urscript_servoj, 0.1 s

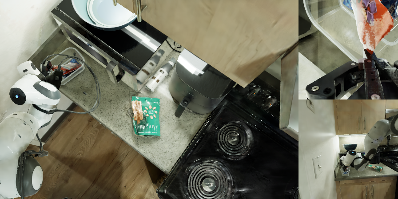R joints 12 47 -7 -93 -57 180 -7, 790 140 90, 64 -1 -77, -74 28 -61, 1. Camera 336 -369 1373, 25 1 -97, 7 -100 0
servoj([0.2013, 0.8231, -0.1238, -1.6299, -0.9888, 3.1372, -0.1264])
rq_move(253)

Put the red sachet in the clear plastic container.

servoj([0.2027, 0.8354, -0.1324, -1.6169, -1.0056, 3.1587, -0.0981])
rq_move(184)
